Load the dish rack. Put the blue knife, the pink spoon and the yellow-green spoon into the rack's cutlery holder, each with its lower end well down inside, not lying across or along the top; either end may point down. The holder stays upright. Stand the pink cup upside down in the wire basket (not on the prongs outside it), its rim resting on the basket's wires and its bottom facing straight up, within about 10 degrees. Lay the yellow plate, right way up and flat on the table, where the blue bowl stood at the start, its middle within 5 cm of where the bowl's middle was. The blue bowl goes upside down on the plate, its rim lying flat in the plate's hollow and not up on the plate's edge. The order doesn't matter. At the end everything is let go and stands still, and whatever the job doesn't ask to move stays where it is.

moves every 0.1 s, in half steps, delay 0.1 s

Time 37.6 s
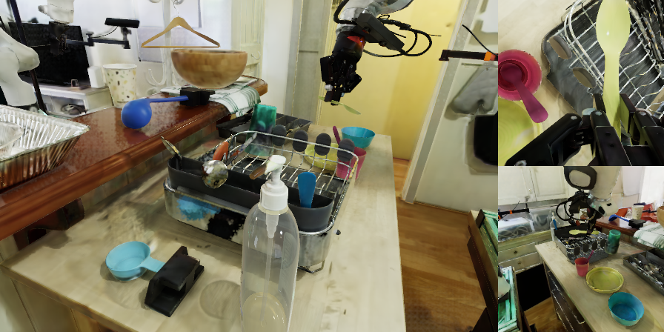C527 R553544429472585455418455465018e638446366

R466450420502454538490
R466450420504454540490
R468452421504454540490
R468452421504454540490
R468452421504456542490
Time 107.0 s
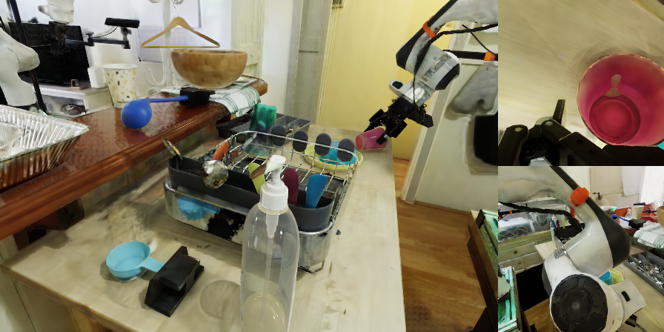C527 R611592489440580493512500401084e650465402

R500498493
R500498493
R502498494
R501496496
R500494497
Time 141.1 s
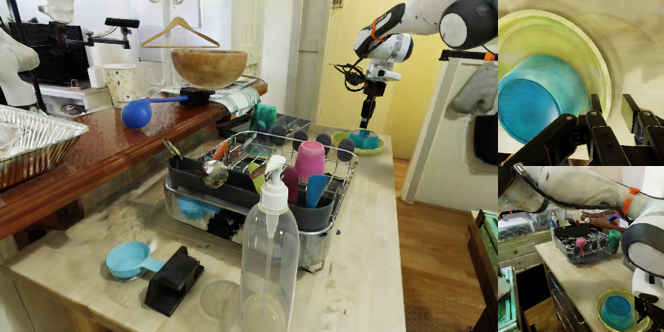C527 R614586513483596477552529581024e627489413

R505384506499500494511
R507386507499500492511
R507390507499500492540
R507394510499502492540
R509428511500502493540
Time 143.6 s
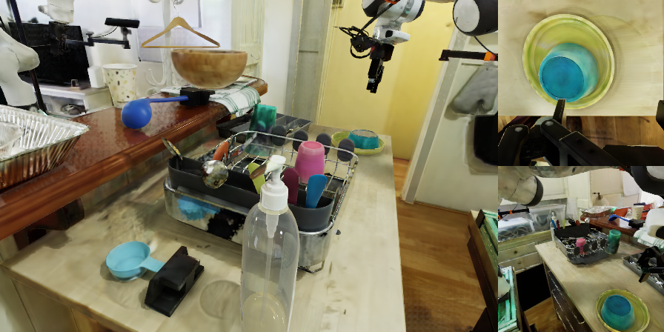C527 R615557515485596477552527581084e631483412

hold
hold
hold
hold
hold
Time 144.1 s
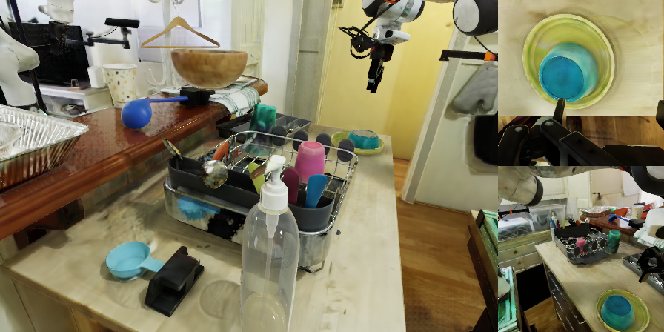C527 R615557515485596477552527581084e631483412

hold
hold
hold
R498496499
R498496499
done
